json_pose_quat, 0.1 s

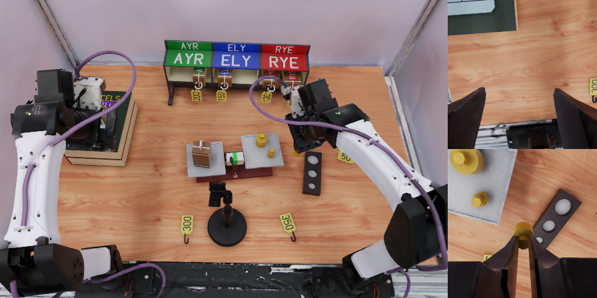R 322 -173 162, 46 19 -87, 40 -92 1, 12. L 268 329 247, 51 -5 -86, -12 -99 -1, 74. Camera -164 16 965, 50 1 -86, 2 -100 0
{"right": {"position": [0.322, -0.173, 0.162], "rotation": [0.046, -0.946, -0.197, -0.252], "gripper": 0.012}, "left": {"position": [0.268, 0.329, 0.247], "rotation": [0.013, 0.963, -0.057, 0.264], "gripper": 0.074}}

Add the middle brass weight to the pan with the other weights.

{"right": {"position": [0.326, -0.110, 0.191], "rotation": [0.041, -0.953, -0.172, -0.246], "gripper": 0.000}}
